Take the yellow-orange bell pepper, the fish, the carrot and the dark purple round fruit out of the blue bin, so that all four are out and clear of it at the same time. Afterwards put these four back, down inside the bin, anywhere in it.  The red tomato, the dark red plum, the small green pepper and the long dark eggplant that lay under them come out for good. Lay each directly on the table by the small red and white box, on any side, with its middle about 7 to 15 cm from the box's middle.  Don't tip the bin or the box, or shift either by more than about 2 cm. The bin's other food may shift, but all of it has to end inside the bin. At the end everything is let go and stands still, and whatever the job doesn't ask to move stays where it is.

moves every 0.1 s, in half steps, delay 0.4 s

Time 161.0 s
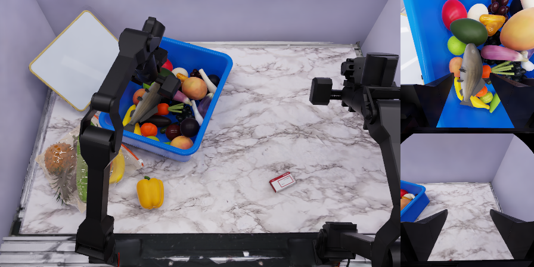C560 R589669382503563578600501496086 L462709408499598521589511455069

hold
L501518504
L501536506498496502500
L502544508
L502540508
L500534508
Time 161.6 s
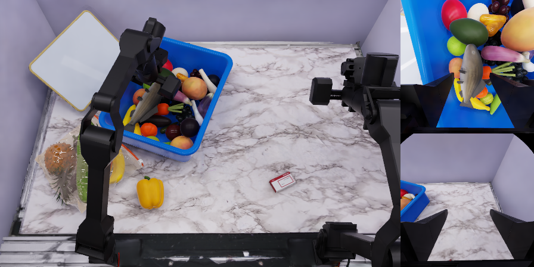C560 R589669382503563578600501496086 L462709408499598521589511455069

L500532508
L499518504500498500460
L502506502500498500460
L502500500500500500460
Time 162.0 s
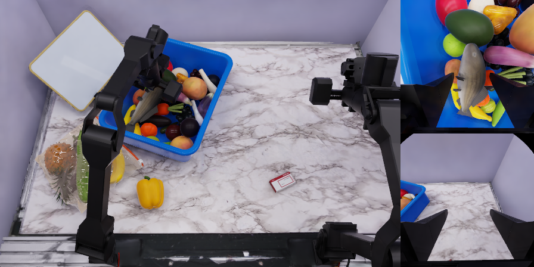C560 R589669382503563578600501496086 L463717409497598520590511457069

L502500500500500500460
L500500500500500500460
L500500500500500500460
hold
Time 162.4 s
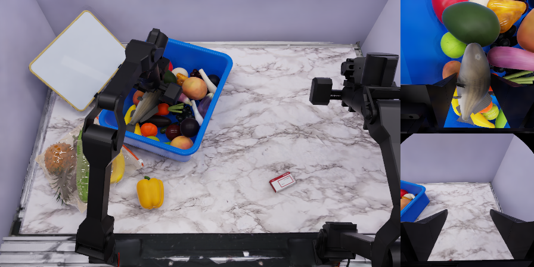C560 R589669382503563578600501496086 L463720410497598520590512457053

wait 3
L500482498
L501464496
L513428493508514507490
L526402490515528513490
L550388475523544521490
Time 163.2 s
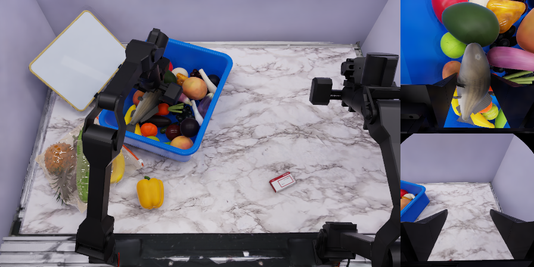C560 R589669382503563578600501496086 L463719410497598520590512457053

L563388461526550527490
L571416431516538517490
L569440407503522505490
L564474383490502492490
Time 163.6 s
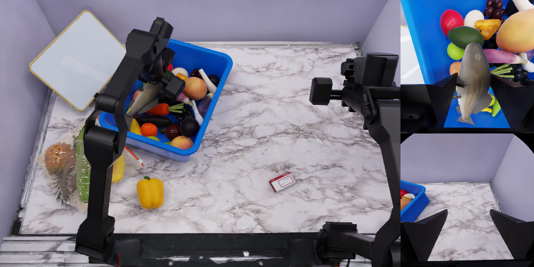C560 R589669382503563578600501496086 L468702408494595529580522444053

L562490372482492485490
L558506366481490488490
L559510368481492490490
L559520370485498499490
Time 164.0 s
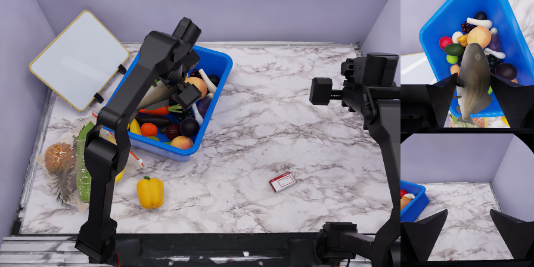C560 R589669382503563578600501496086 L482688391494593536566531432053

L562528372489502505490
L559554380492508508490
L555572389492512510490
L547598410492512512490
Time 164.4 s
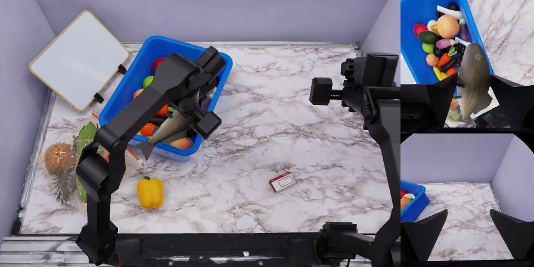C560 R589669382503563578600501496086 L494689364499597524572518433053

L546612422492512510490
L534622443493508508490
L528622459495508507490
L514600480497506505490
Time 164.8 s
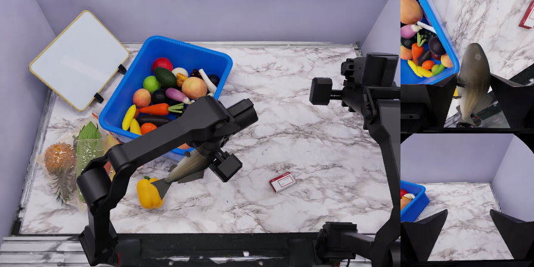C560 R589669382503563578600501496086 L505702341493598519565519426053

L505578493
L502552502
L500538502
L500520500
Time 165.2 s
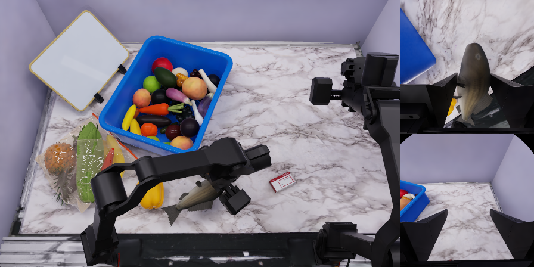C560 R589669382503563578600501496086 L510726332489598517560520422053

L500506500
hold
hold
hold
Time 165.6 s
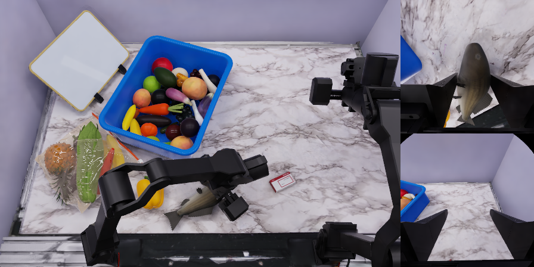C560 R589669382503563578600501496086 L510734332489598516560520422053

hold
L500500500500500500520
L500498500500500500520
L501478496500500500519
L503456493
L497412503511476502500
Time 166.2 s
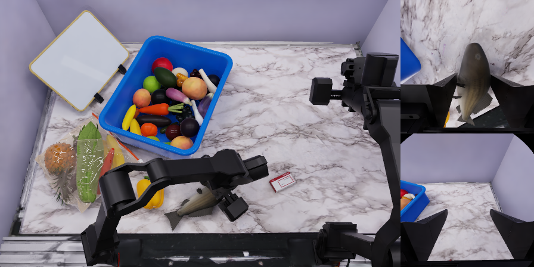C560 R589669382503563578600501496086 L510734332489598516560520422054

L485380514520452506500
L466376542528424498500
L454386561535408490500
L445416584527402474495
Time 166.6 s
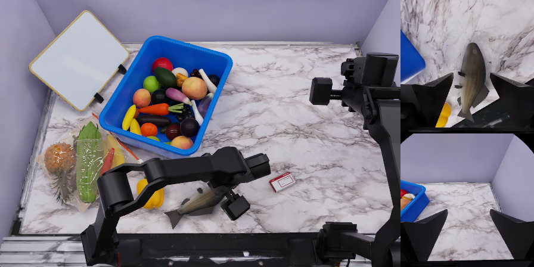C560 R589669382503563578600501496086 L511725332488598518563521425071

L442436599521404456495
L431470612507406447488
L430488620500408443495
L427510623491410449492
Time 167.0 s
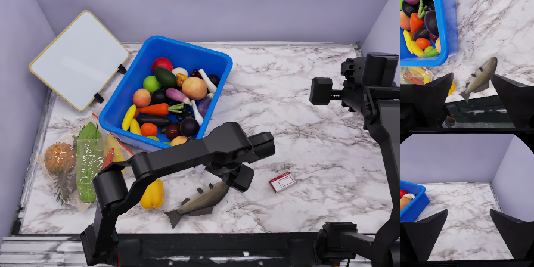C560 R589669382503563578600501496086 L502702343479593529594528480070

L428524620486412454500
L428536618479414462500
L430544616476414464500
L436546607475422469500
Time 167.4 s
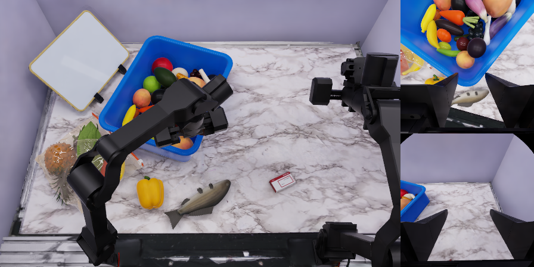C560 R589669382503563578600501496086 L488699367498597522590492542057

L443546595475430473500
L465538563484454483500
L482534537490474490500
L497518515495490497500
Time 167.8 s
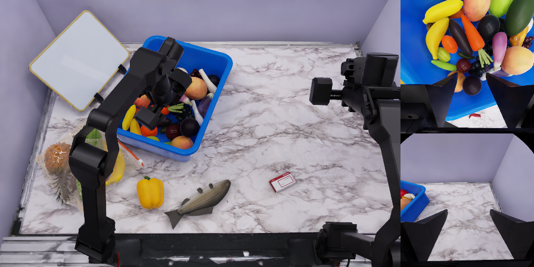C560 R589669382503563578600501496086 L473709390512599510545485588055

L501506504
hold
hold
hold
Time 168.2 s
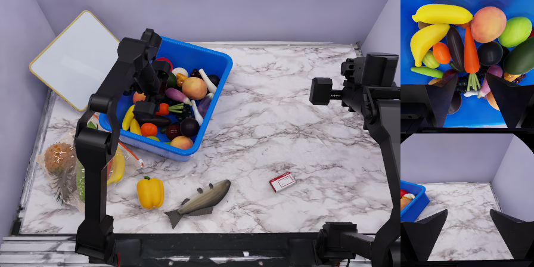C560 R589669382503563578600501496086 L469716399518598505524491597054

hold
hold
L503516503502496498500
L509534504501494496500
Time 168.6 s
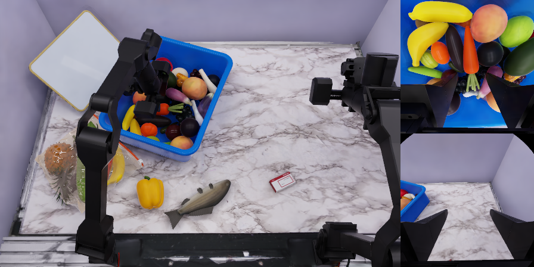C560 R589669382503563578600501496086 L469715399518598505524491597054

L511542504501496496500
L511538504501498496500
L511532502
L509530502
L504518501500500500460
L502508500500500500460
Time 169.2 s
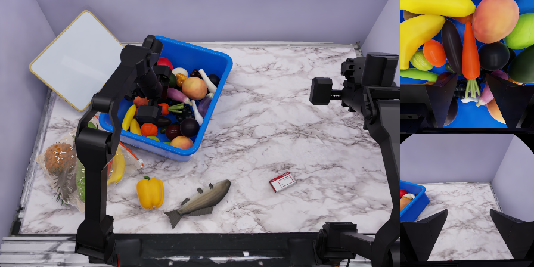C560 R589669382503563578600501496086 L471723400520598507521489597054

L500500500500500500461
L500500500500500500468
L500500502500500500469
L500500500500500500469
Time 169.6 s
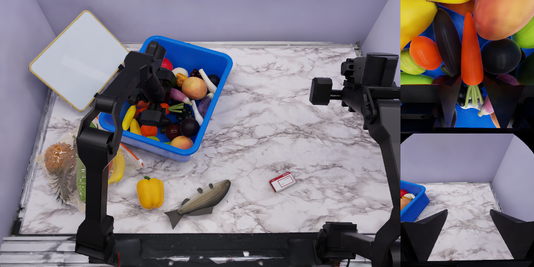C560 R589669382503563578600501496086 L472726400521598507521489597033

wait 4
L498482498
L497464497
L517434492511526504490
L540412487524552505490
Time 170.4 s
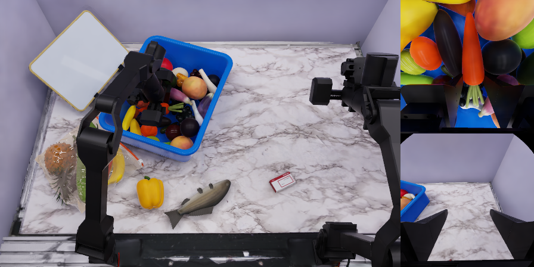C560 R589669382503563578600501496086 L472726400521598507521489597032

L562414482535580511490
L572424482540592516490
L573440486541596520490
L573446488540596522490
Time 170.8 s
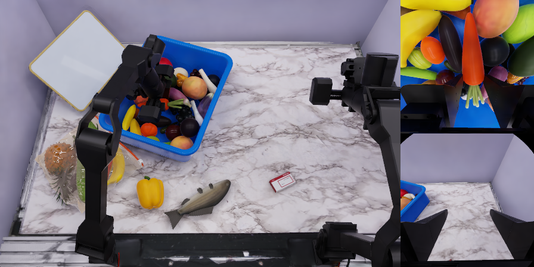C560 R589669382503563578600501496086 L475715399521597510536483592032

L570456491539594526490
L570462491539594528490
L570472491539592530490
L570476491540592532490
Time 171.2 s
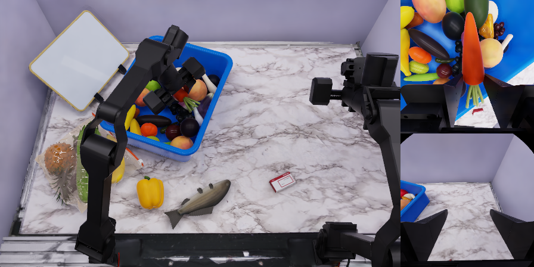C560 R589669382503563578600501496086 L490701396522595522585470543032

L570480493541590536490
L570484493541590538490
L574490492544588541490
L576494491544586543490
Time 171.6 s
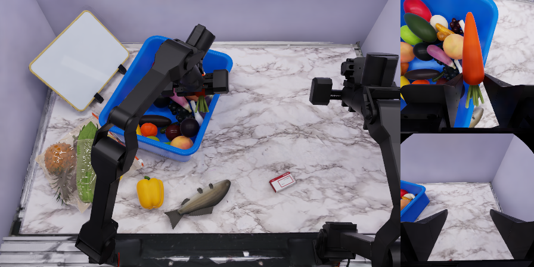C560 R589669382503563578600501496086 L504695395522592532596486475032

L576502491545584547490
L574508492543582548490
L569526495538582551490
L565540498535582554490
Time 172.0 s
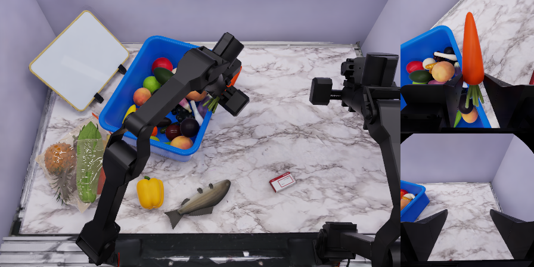C560 R589669382503563578600501496086 L519693393522587544560523424032

L552570503522584552490
L543592507511586551490
L526616515499578541490
L516630519492570530490
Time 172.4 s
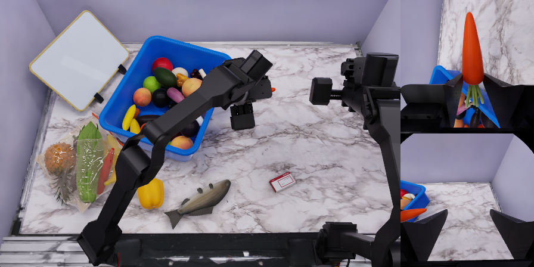C560 R589669382503563578600501496086 L533698391523582553496555416032

L510612518491542516490
L509588514494522510490
L508556510498506502490
L508538507
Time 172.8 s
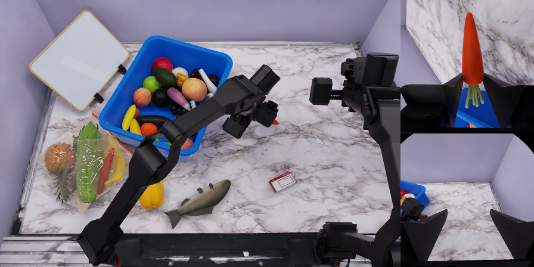C560 R589669382503563578600501496086 L539719393526588540439547436032

L503518503
L500506502
hold
hold
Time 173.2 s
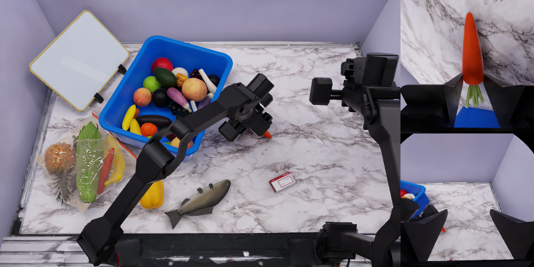C560 R589669382503563578600501496086 L540733395526590535432543441032

hold
L500500500500500500520
L500498500500500500520
L494482491500500500519
L488460484
L471428472497472497500
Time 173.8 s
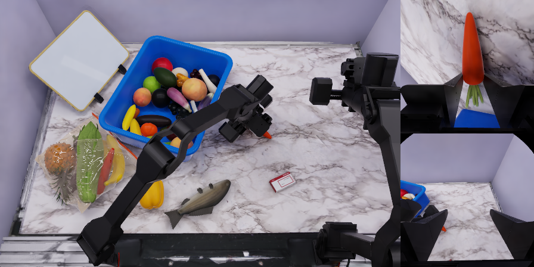C560 R589669382503563578600501496086 L540734395526590535432543441032

L459400464494442493500
L436388463485428487507
L423384468479428480507
L400400475468448476519
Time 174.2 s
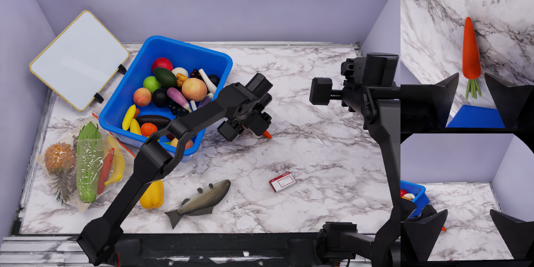C560 R589669382503563578600501496086 L538727392525590535435543437049

L388414476461466474515
L376454476456478475509
L368486478451478480500
L385530479448478495500
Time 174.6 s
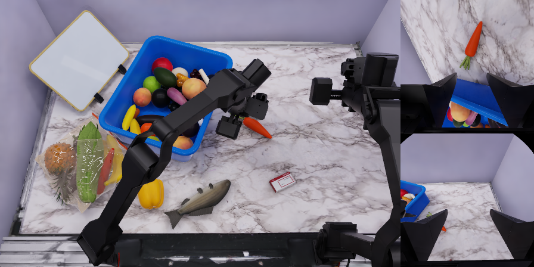C560 R589669382503563578600501496086 L523703386517592535478538410065

L399554479448478507500
L441556482466484512500
L473546488479490509500
L493522495493498504500
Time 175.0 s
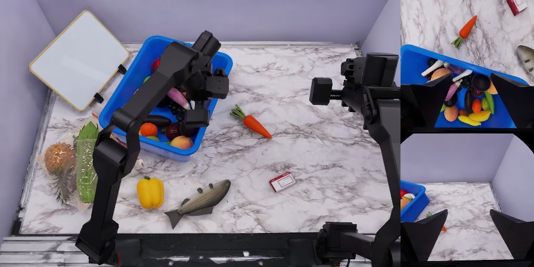C560 R589669382503563578600501496086 L498698383527596506497507400073

L498508498
hold
hold
hold
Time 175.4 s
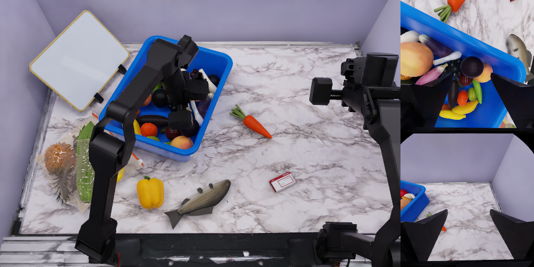C560 R589669382503563578600501496086 L490707380520598491505490401073

L505522497498500502500
L511544493495500503500
L510554492495502503500
L509550494
L507542496
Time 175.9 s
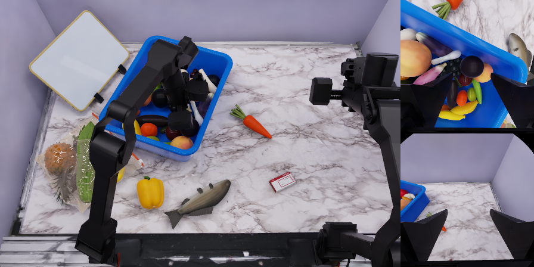C560 R589669382503563578600501496086 L490708380520598491504490401073

L505536497
L502518498500500500460
L500506500498500500460
L498502500498500500460
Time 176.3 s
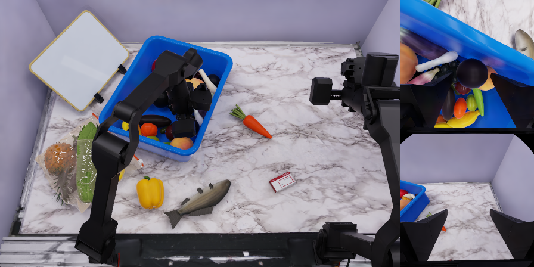C560 R589669382503563578600501496086 L492719378518598488504488401073

L500500500500500500460
L500502500500500500460
L500500500500500500460
hold
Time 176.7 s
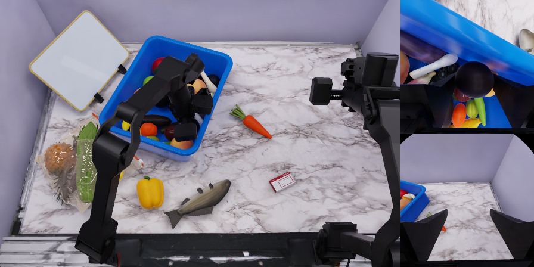C560 R589669382503563578600501496086 L493721378518598488504487401056

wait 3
L498482500
L496464501
L495424505507504496490
L495398505515506495490
L514394499525510492490
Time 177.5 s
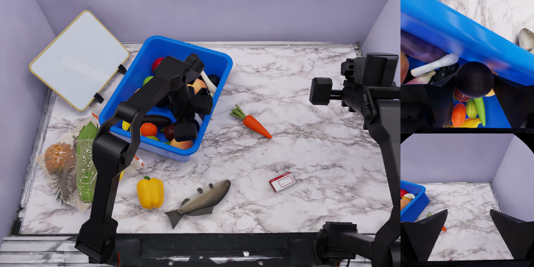C560 R589669382503563578600501496086 L493720378519598488504487401056

L529404493529512493490
L569436480531512501490
L598464472530510508490
L611506465526510515490
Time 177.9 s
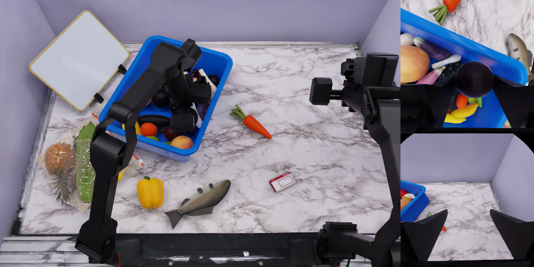C560 R589669382503563578600501496086 L493703379521598496500496400056

L608534468522512518490
L578576481509510521490
L553604488497506521490
L526624498485502518490
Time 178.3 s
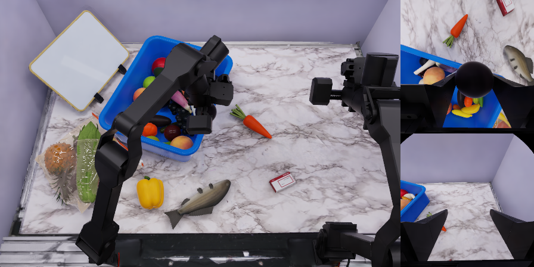C560 R589669382503563578600501496086 L510695374518597514491516402056

L514628499481502515490
L507602503487500507490
L501576504495500503490
L500550502
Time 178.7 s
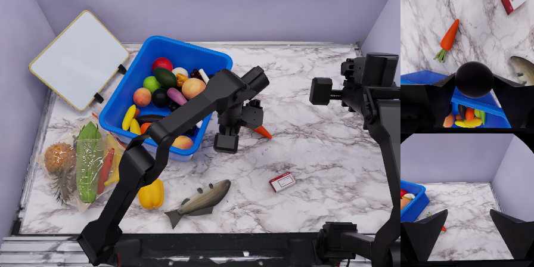C560 R589669382503563578600501496086 L522714370505599514482514403056

L502536502
L500520502
L500506502
L500500500
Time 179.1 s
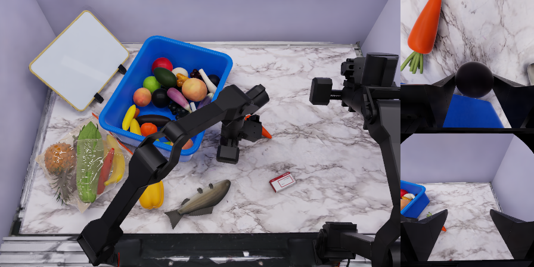C560 R589669382503563578600501496086 L522731371501600508482508402056

hold
hold
L500498500500500500520
L500498500500500500520
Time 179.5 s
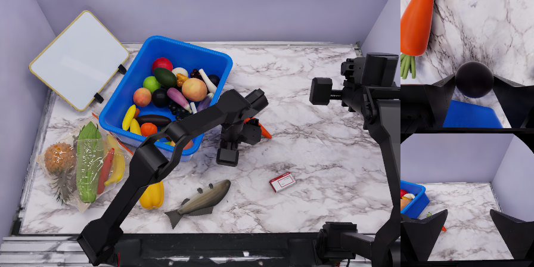C560 R589669382503563578600501496086 L523734371501600508482508402056

L500476498500500500519
L499456496
L493410495509496496500
L487376495519494492500
L464368502524476478500
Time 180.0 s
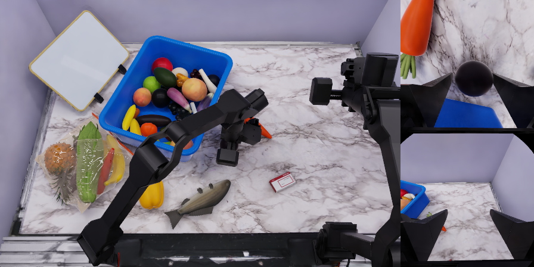C560 R589669382503563578600501496086 L523733371502600508482508402075

L443376511524460468500
L418420518494436462496
L405452523466424456500
L397490525444414461494
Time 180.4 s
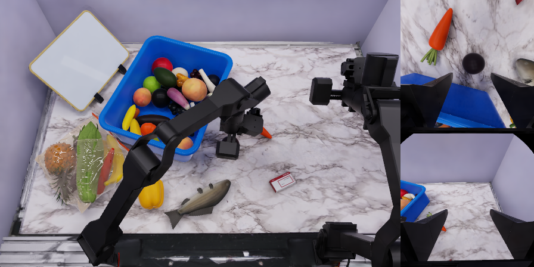C560 R589669382503563578600501496086 L520711370507598518488519403073

L396512521436414469500
L400536522439410483500
L400554522440408497500
L414574519453414510500
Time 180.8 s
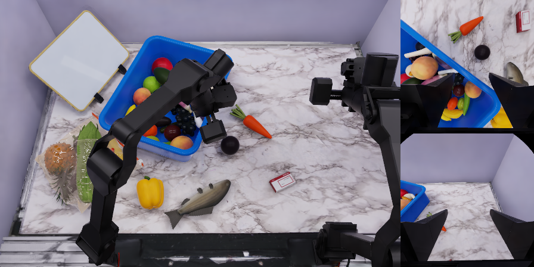C560 R589669382503563578600501496086 L502699376525596512542501409069

L426586518466420520500
L459574509481448516500
L484556503492474510500
L500528500498494502500
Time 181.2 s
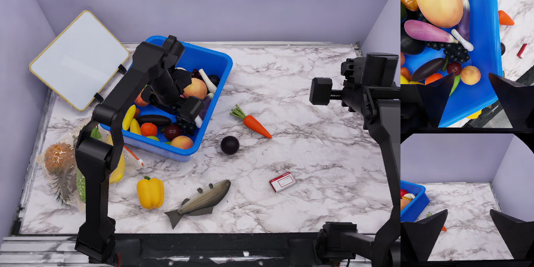C560 R589669382503563578600501496086 L482708380527596491587472459065

L500508500
hold
hold
hold
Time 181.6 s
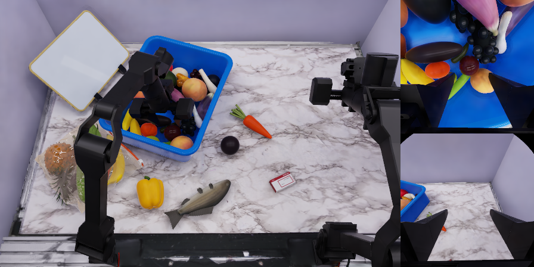C560 R589669382503563578600501496086 L477720381521597490596477482065

hold
L503524495498500502500
L506544490501498506500
L508552490501498506500
L509550496
L506542501
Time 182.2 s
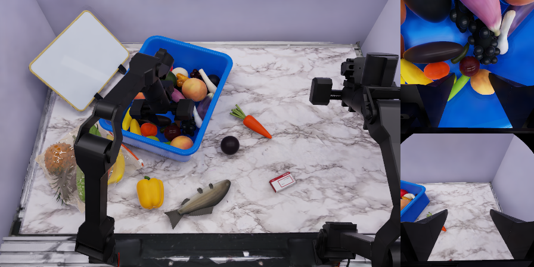C560 R589669382503563578600501496086 L477721381521597490596478483065

L508536500
L506520501500500502460
L502506500500500502460
L500500500500500500460
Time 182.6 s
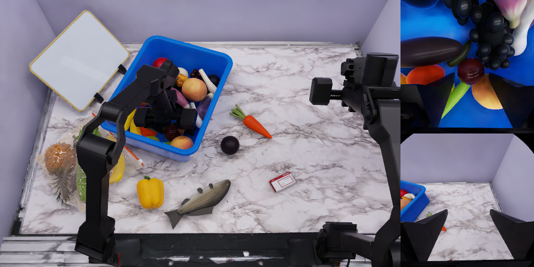C560 R589669382503563578600501496086 L478731380518598491597480483065

L500500500498500500460
L500500500498500500460
L500500502500500500460
hold
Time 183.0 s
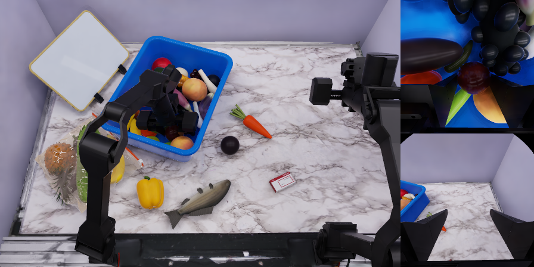C560 R589669382503563578600501496086 L479734380517598491597481483050

hold
hold
hold
hold
